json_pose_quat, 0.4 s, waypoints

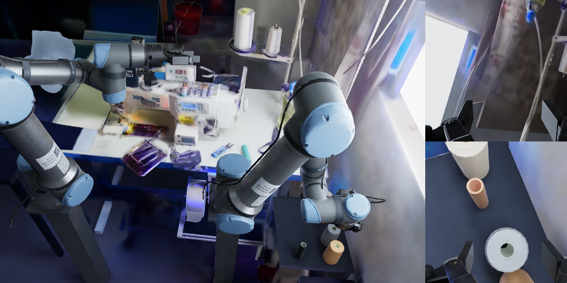R -35 -735 118, 35 -13 -93, -34 -94 1, 70. L 274 -184 632, 31 -94 -16, 89 34 -31, 70. Camera -722 -267 1242, 70 1 -71, 4 -100 2
{"right": {"position": [-0.035, -0.735, 0.118], "rotation": [0.035, 0.967, -0.169, 0.187], "gripper": 0.070}, "left": {"position": [0.274, -0.184, 0.632], "rotation": [0.457, 0.342, 0.680, -0.460], "gripper": 0.070}}

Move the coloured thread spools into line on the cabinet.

{"right": {"position": [0.052, -0.726, 0.128], "rotation": [0.000, 0.982, 0.008, 0.189], "gripper": 0.048}, "left": {"gripper": 0.069}}
